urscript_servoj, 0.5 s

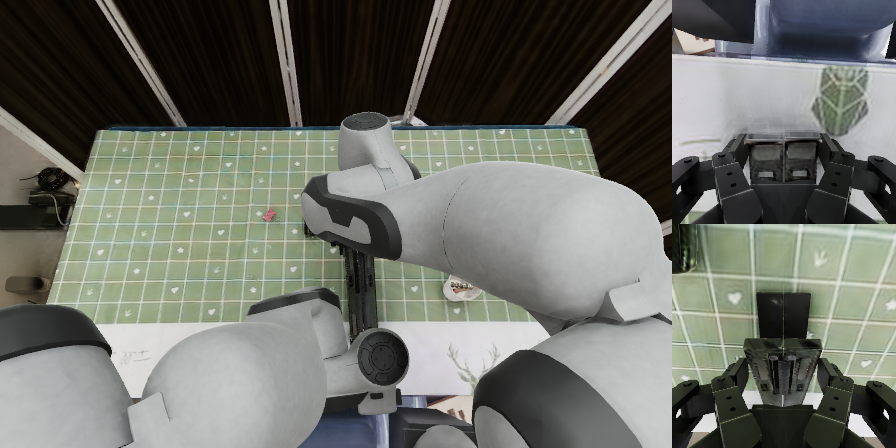R joints 3 17 18 -129 0 126 -29, 418 -66 94, -34 -4 -94, 10 -100 0, 60. L joints -43 15 -13 -156 21 170 54, 193 -88 14, 1 0 -100, -10 99 -1, 60. Camera 177 -26 860, 36 2 -93, 4 -100 0
servoj([0.0584, 0.2933, 0.3226, -2.2449, 0.0011, 2.1907, -0.5040]) # right
rq_move(74) # right
servoj([-0.7502, 0.2562, -0.2214, -2.7275, 0.3584, 2.9743, 0.9360]) # left
rq_move(74) # left

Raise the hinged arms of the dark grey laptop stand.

servoj([0.0546, 0.1373, 0.3390, -2.3928, 0.0336, 2.2889, -0.5044]) # right
rq_move(194) # right
servoj([-0.7456, 0.2650, -0.2223, -2.7218, 0.3628, 2.9733, 0.9454]) # left
rq_move(194) # left
